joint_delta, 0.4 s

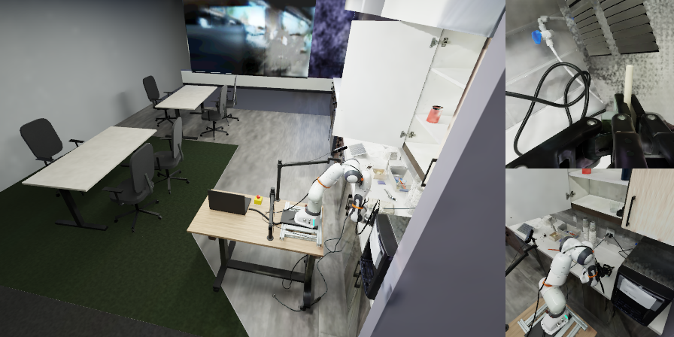R joints -14 27 12 -145 -157 93 16, 603 -114 193, 90 -44 4, -38 -82 -42, 5. Camera -116 -1711 1646, -20 82 -54, 97 24 0

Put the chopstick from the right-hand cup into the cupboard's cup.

R501504502502506497490495
